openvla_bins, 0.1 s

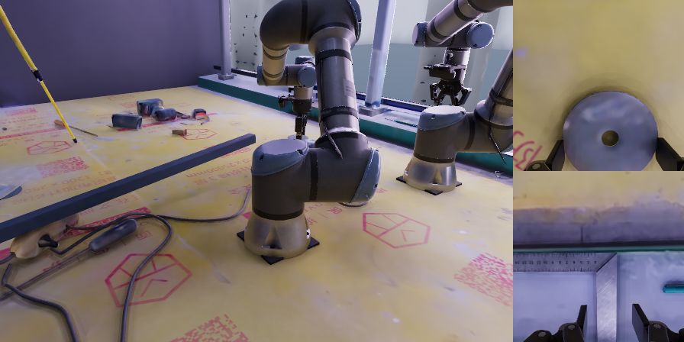R 689 -216 1356, 0 92 39, -60 -31 74, 47. L 182 -135 1536, -1 92 38, 27 -37 89, 87. Camera 477, 0 -92 -39

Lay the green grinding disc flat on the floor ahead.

128 128 128 128 128 128 138 129 129 129 128 128 128 255
